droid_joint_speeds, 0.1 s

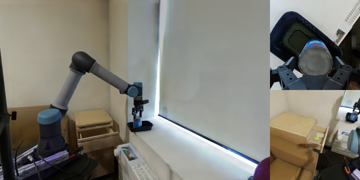R joints -224 -63 96 -123 -90 53, 541 -331 152, 0 0 -100, -99 12 0, 83. Camera -458 -813 531, 88 45 -13, 46 -89 1

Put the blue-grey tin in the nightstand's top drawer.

[0.00, 0.01, 0.01, -0.02, 0.00, 0.00, 0.07]
